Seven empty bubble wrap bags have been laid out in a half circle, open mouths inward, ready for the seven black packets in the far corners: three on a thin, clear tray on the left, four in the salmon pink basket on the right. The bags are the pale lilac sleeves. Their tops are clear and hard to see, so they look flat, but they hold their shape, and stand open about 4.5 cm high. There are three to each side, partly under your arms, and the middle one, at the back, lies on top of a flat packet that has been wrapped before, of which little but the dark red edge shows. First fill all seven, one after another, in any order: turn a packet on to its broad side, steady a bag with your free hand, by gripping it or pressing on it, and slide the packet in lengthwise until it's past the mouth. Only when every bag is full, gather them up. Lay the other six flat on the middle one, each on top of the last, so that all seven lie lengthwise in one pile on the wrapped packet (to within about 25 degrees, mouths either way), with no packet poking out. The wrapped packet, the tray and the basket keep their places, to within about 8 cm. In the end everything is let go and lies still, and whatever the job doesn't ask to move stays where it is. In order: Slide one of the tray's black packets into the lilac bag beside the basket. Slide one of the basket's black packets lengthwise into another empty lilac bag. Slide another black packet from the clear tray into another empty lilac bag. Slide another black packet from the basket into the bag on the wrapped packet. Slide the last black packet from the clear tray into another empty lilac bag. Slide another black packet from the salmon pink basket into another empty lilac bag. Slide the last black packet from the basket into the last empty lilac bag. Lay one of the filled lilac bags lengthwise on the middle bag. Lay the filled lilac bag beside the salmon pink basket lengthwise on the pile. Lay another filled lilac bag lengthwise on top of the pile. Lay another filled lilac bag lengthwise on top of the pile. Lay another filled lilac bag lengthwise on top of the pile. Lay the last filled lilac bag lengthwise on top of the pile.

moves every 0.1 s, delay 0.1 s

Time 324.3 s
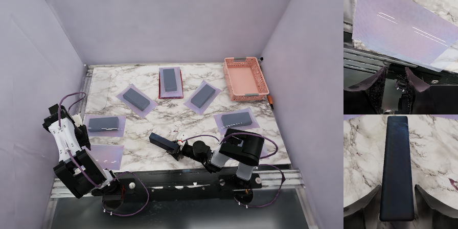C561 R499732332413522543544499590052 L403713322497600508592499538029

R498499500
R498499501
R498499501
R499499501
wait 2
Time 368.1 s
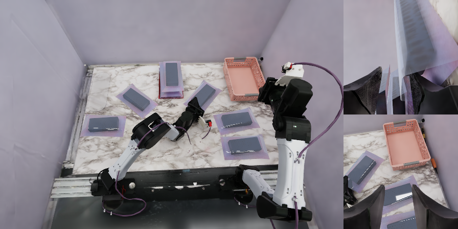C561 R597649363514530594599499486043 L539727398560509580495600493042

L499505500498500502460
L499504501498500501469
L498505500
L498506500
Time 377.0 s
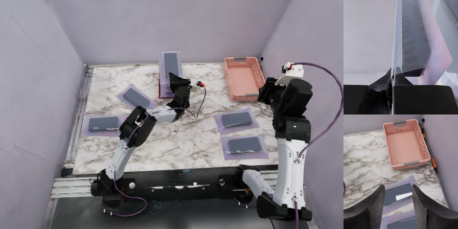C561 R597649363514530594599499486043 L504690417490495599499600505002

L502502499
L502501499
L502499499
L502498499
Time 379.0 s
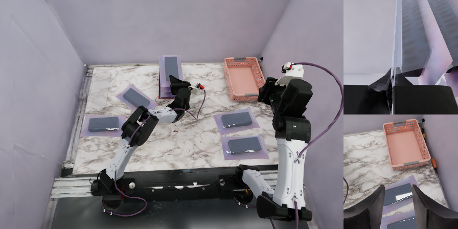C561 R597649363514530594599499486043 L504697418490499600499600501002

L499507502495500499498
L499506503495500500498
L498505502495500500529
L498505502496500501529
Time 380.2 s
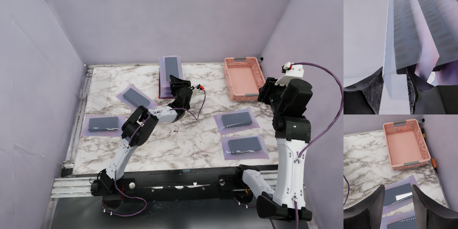C561 R597649363514530594599499486043 L504701418490505599499600494037

L498492490
L499494487
L500497486499500500500
L501501487
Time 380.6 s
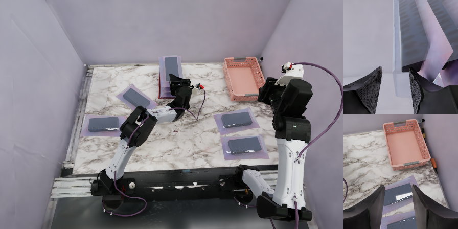C561 R597649363514530594599499486043 L504698417490505599500600495041

L500502490
L501503492
L501503492
L500503492
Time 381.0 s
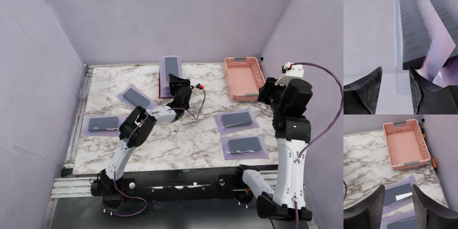C561 R597649363514530594599499486043 L503698417490506599500600494041

L500502492
L500501494
L500498496
L499497499
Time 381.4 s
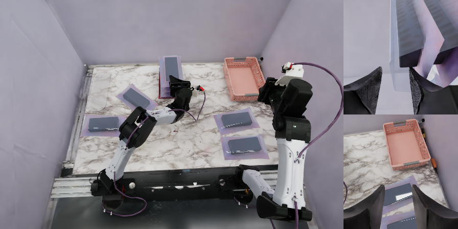C561 R597649363514530594599499486043 L504699415491507599499600493041

L498498500
hold
hold
hold
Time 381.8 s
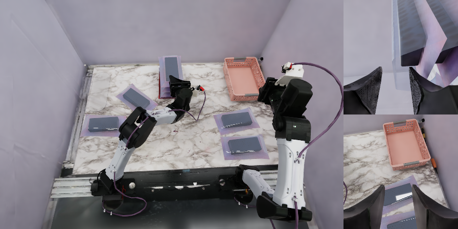C561 R597649363514530594599499486043 L504698414490506599499600494041

hold
R487508502503496495500
R475516503505493490500
R472517503506492489500
R469511502509491486500
R474504504512492484500
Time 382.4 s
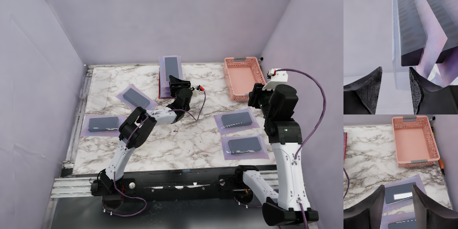C561 R588657364506530595600494495043 L504698414490506599499600494041

R478503504511494485500
R474506504511493484500
R474506505513493484500
R477505504512494486500
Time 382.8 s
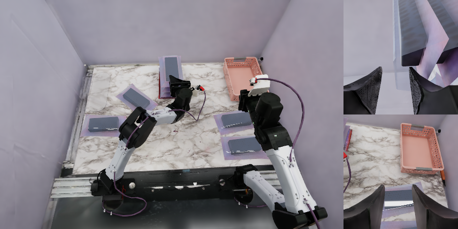C561 R579662365500523597598480505043 L504698414490506599500600494041

R477504504511494486500 L501501485
R480499505512495487500 L502502470
R477503504512494487500 L502501457
R482502502509495490500 L505494465
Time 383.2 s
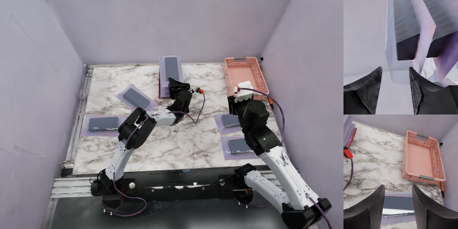C561 R570668366493516598594467512043 L503700410490508599498600492041

R481502503509495490500 L497487467502498494500
R479501504510494489500 L487486468502496491500
R473508504510492487500 L477488463501495489500
R467514504509490485500 L471484467501494484500
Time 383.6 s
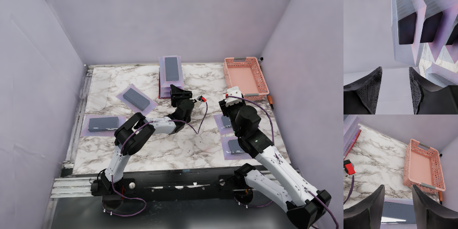C561 R563671367487511599589457516043 L504698398492507599499600493041

R467513505510490485500 L467481472502494480500
R470508504511491487500 L469483480501494480500
R468508504512491487500 L466487483500494481500
R466507504512490486500 L463491486498494481500
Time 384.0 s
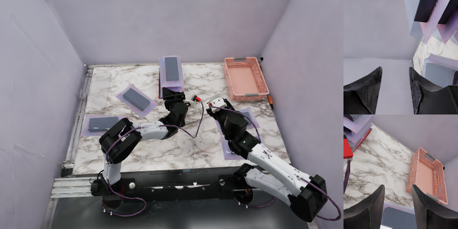C561 R553679368477509597579443524043 L496689388489505599518598497041

R469505504511491488500 L465499489497494485500
R468507503511490487500 L461497490496494484500
R467507503512489487500 L460496490496494483500
R468506502511489489500 L464500490495495486500
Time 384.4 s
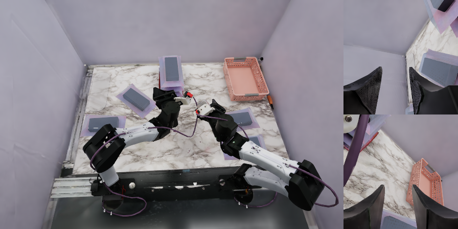C561 R544685370469507595568431527043 L486682384486506599537593500041

R464508502511488488500 L463498490496495485500
R462507501512487488500 L464499490495495484500
R464505500511487489500 L467505491494496487500
R462509499511487488500 L466503490494497485500
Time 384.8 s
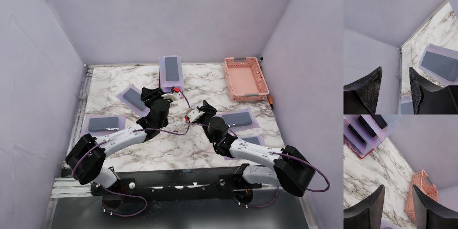C561 R535691371461506592555421528043 L474676379481507598554584504041

R462508500511486488500 L466502489494497485500
R463506499511487489500 L470506491494498487500
R461508500511486488500 L469504490494498486500
R459504500512486489500 L468504490493498485500
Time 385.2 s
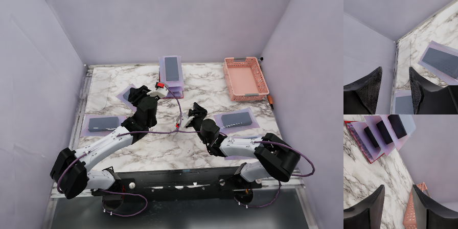C561 R526699372452507588540413529043 L463669375479508597568573509041

R460501500511486491500 L472507491492499487500
R457500502512486490500 L470504490492498485500
R455496503513485491500 L470500490493499484500
R456494503512486492500 L474499492494499485500
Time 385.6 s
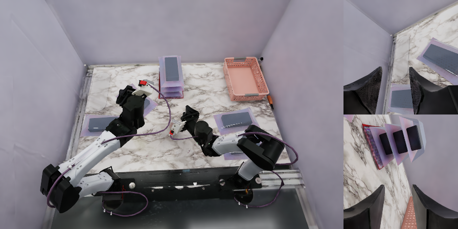C561 R517706372444511582523407528043 L452666371477513596578561511041

R455500502511485490500 L472492491495499483500
R454501501512485489500 L472489490496499481500
R456501501511486491500 L475491491495499483500
R455506500511485489500 L474491490495499482500
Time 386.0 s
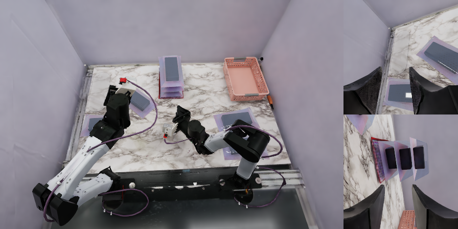C561 R507711374437513576509403523043 L441661367475516595587547515041

R454507500511485489500 L475491490494500481500
R456505501510486490500 L477494492494501483500
R459512503509488492500 L477494491494501482500
R463518504507489494500 L481495491494502482500
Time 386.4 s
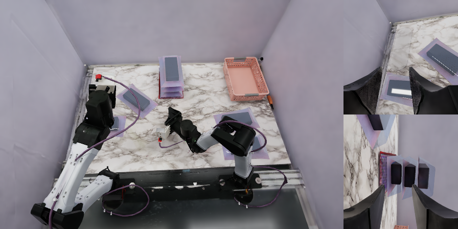C561 R497717375430516570494402517043 L430655362473519594593531521041

R466524505506491495500 L482495492494502482500
R472517503505492497500 L489497495495503485500
R473506506505494500500 L493500496495504487500
R473496508505495503500 L495501497495505488500
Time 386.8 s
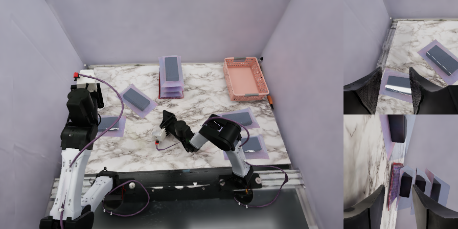C561 R490728377428522566485402515043 L422651359473522594596517524041

R472492510505496504500 L494498498496504489500
R475496509504496503500 L495496499497503490500
R479498506503497502500 L498497500497504491500
R481497505503497502500 L499500501496503492500
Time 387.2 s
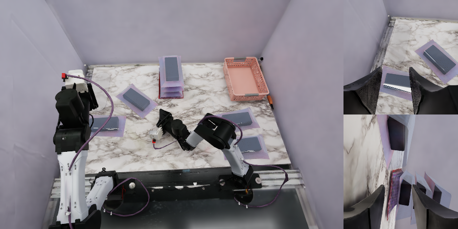C561 R485730380427519566486402513043 L418649356475524594597509524041

R482496504502497502500 L498500502496503492500
R483496504502497502500 L498501503496503493500
R483496504502497502500 L496501503496502493500
R483498503502497502500 L497502504496502493500
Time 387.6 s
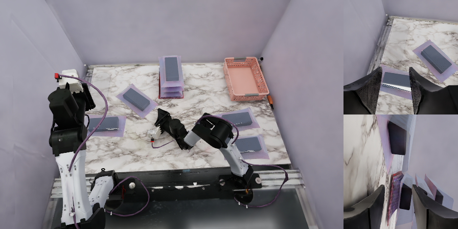C561 R483731381427518566486402512043 L416648355476525594597504524041

R486498502501497501500 L499502505496502494500
R487496500501497501500 L501502505496502496500
R489494499501497501500 L502503506496502497500
R489494499501497501500 L501503506497502497500
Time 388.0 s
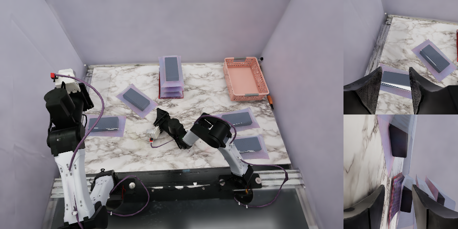C561 R482732382427518566486402512043 L416648354477526594597502523041

R489494498501497501500 L501503506497502497500
R489494499501497501500 L501503506497502497500
R490495499501497501500 L500503505497501498500
R494498499 L500502503
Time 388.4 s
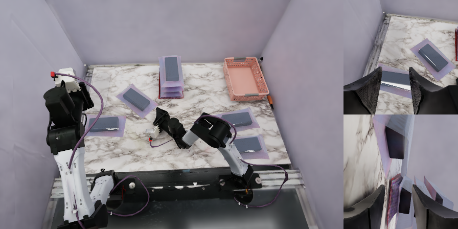C561 R481730383426516565488401511043 L416648356479528594598501522041

R497502498
R499504498 L500499498
R500504498 L500498498
R500503499 L499498499
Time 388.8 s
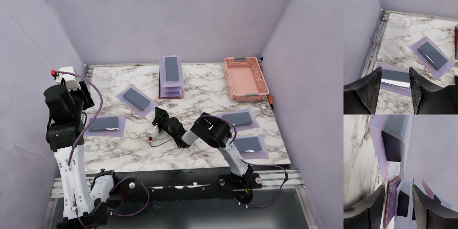C561 R480730383425516564488401510043 L416649356479530593598500522041

R500502499
hold
hold
hold
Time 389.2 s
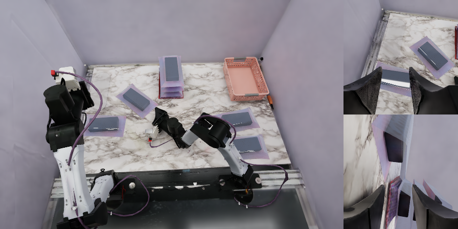C561 R479730382425516564487401510043 L416649356479530593598500522041

hold
R493500506
R486500512
R480500518
R478500520
R479500520500500500500
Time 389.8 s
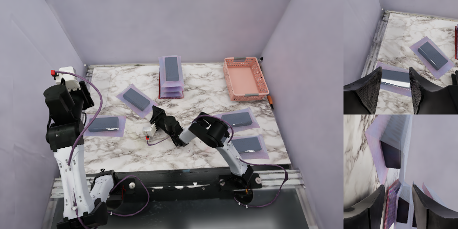C561 R475730386425515564488401510043 L416649356479530593598500522041

R480501520
R480499520501500501500
R480498519502500502500
R487498514
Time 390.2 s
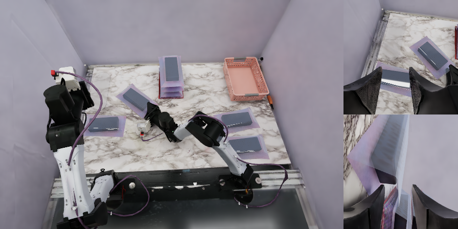C561 R467729391424513564490401508043 L416649356479530593598500522041

R495500508
R501500504500500500460
R501498503501500500460
R502498503501501500470
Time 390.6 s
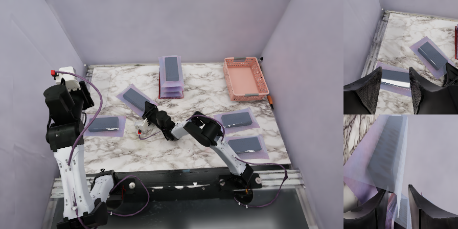C561 R464728393424511564492401506017 L416649356479530593598500522041

R503505503
R503507502
R503507502
R503507502
R503507502
R502489499503501503499
R501470496507500509499
R499453494510500511499
R497435492512500514499
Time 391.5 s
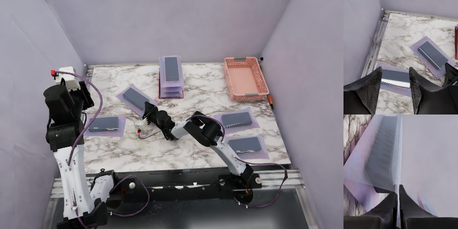C561 R464727393424508564493400505002 L416649356479530593598500522041

R496420492511501514499
R497421493511501513499
R498425494511501513499
R497414493511500514499
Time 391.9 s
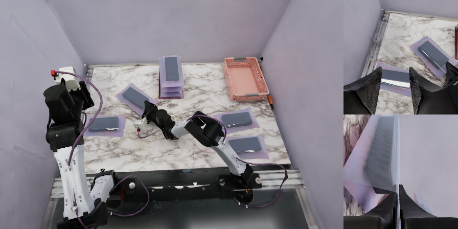C561 R464723393424507564494400504002 L416649356479530593598500522041

R498423494510500513499
R499427494510500513499
R499411494511500515499
R499417494511501515499
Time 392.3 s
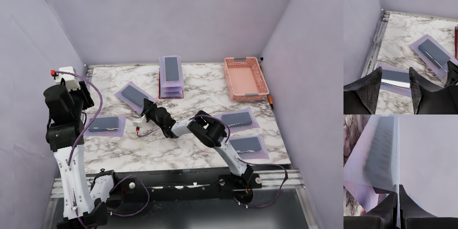C561 R463718393424508564493400504002 L416649356479530593598500522041

R499421494511501514499
R499426494511500515499
R498415494511500515499
R498418494511500515499
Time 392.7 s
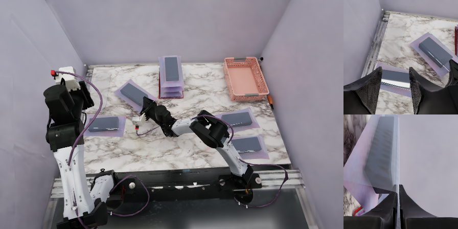C561 R463714393424508564492400504002 L416649356479530593598500522041

R499417495512500515499
R498418495513500517499
R498423495512500517499
R498428495512500516499
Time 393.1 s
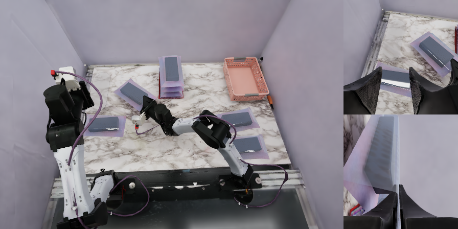C561 R463711393424510564491400505002 L416649356479530593598500522041

R498428495512500516499
R498411495512500516499
R499419497511501515499
R501417499509501513499
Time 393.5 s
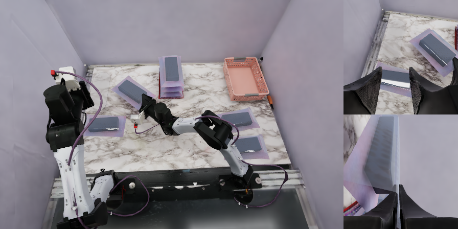C561 R462702392423504564496400501002 L416649356479530593598500522041

R502426501506501509499
R503436501503501504499
R502455501502501502499
R502472501
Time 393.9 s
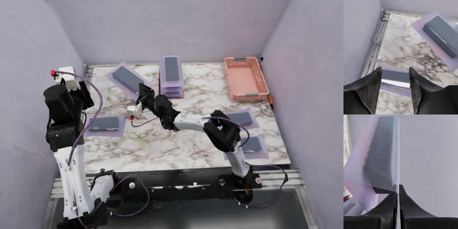C561 R462680392423494564504400495002 L416649356479530593598500522041

R501488501
hold
hold
R500496501501500503499
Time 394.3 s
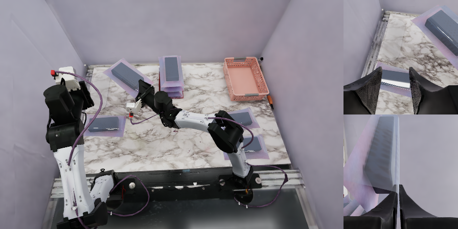C561 R462676392424495564503400496002 L416649356479530593598500522041

R500495501502500503499
R500495501502500503499
R513493510502507503499
R525492519502514503499
R527493520502515503499
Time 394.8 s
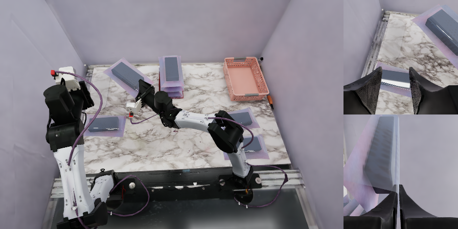C561 R463676392425494566504400495002 L416649356479530593598500522041

R534492524502519502499
R541491529502522502499
R538492527502520502499
R543491528502522502499
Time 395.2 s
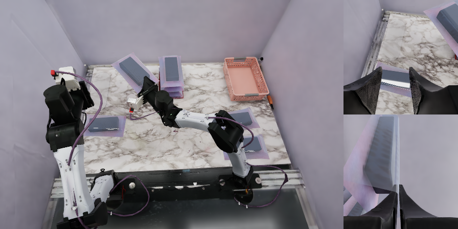C561 R470675397436492576504400493002 L416649356479530593598500522041

R545489527503523502499
R538489522502519502499
R542489521502521502499
R547490520502523502499
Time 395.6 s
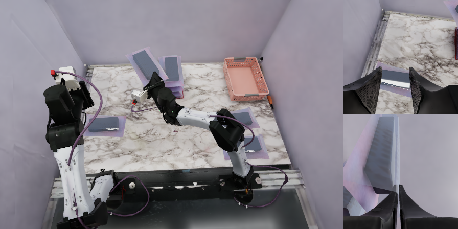C561 R480673403452491587503400491002 L416649356479530593598500522041

R540492516501519502499
R544491517501521502499
R545492517501521502499
R541492515501519502499
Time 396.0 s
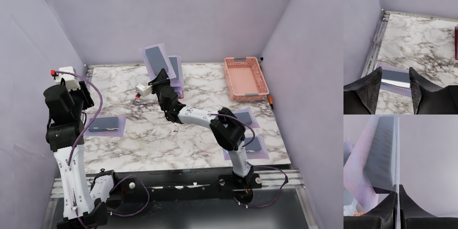C561 R490672408469490594502400490002 L416649356479530593598500522041

R532500515501515501499
R523508514499511501499
R514514513499507500499
R509520513498505499499
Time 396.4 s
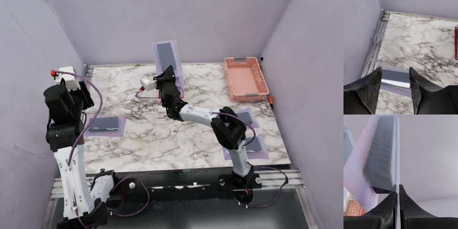C561 R499670411483488598503401488002 L416649356479530593598500522041

R506525513497503498499
R505529514496503497499
R504529513496502497499
R504528513496502498499
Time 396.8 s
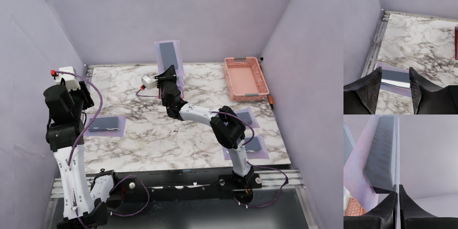C561 R501671412486488598503401488002 L416649356479530593598500522041

R504527512496502498499
R503525512497502499499
R503522510497502499499
R502520509497501499499
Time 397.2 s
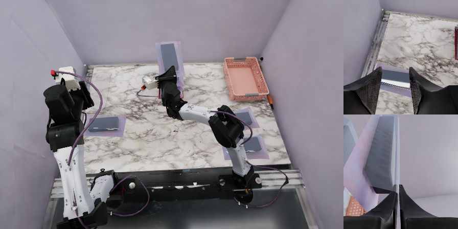C561 R501674414487489599502401489002 L416649356479530593598500522041

R502519508497501499499
R502518508
R502518508497501499499
R502517507
R501514504
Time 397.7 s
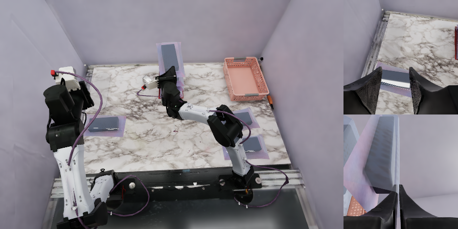C561 R502676415488490599501400490002 L416649356479530593598500522041

R500507501
R499502499
hold
hold
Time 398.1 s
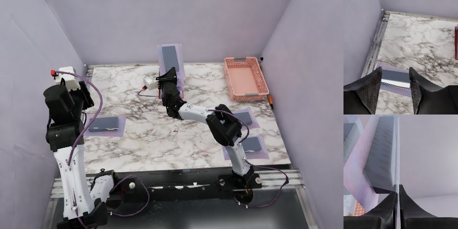C561 R502679416489491599501400491002 L416649356479530593598500522041

R499508500498499499499
R499515501497499499499
R499522502496499499499
R499527503495500499499
R499528503495500498499
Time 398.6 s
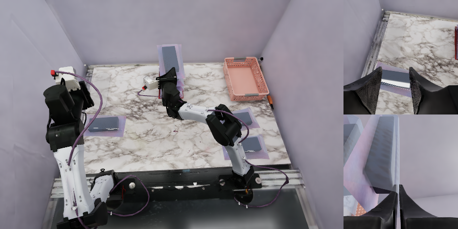C561 R502680416488492599503400492002 L416649356479530593598500522041

R500524503494500497499
R501518502494500497499
R502513502494500497499
R502511502494500498499
